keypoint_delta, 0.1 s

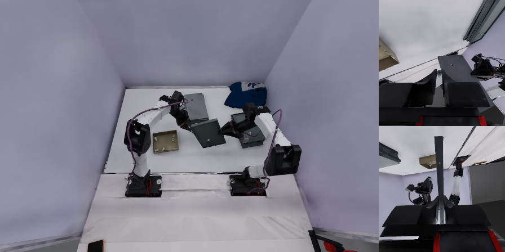R 171 742 386, -75 65 -12, 4 -13 -99, 12. L 9 807 448, 60 79 -12, 78 -54 30, 15. Camera 969, 0 87 50, 100 0 0

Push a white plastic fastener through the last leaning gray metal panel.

R501498502488484490487486514 L519491506505490487530478501
